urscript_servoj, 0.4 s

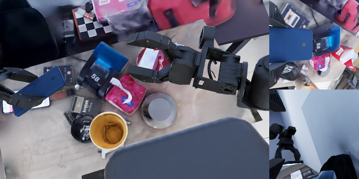R joints -22 -73 63 -137 -158 -5 14, 359 -8 250, 50 87 -6, -32 12 -94, 103. L joints -52 71 -65 -95 43 31 -70, 373 245 117, -18 -68 -71, -89 -20 42, 81. Camera 126 32 862, 22 -7 -97, -28 -96 0
servoj([-0.3912, -1.2682, 1.0954, -2.3853, -2.7586, -0.0953, 0.2501]) # right
rq_move(12) # right
servoj([-0.9010, 1.2407, -1.1395, -1.6602, 0.7563, 0.5342, -1.2222]) # left
rq_move(64) # left

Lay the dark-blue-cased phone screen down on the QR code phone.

rq_move(15) # right
servoj([-0.8745, 1.2995, -1.1744, -1.5338, 0.4049, -0.0196, -1.2478]) # left
rq_move(93) # left
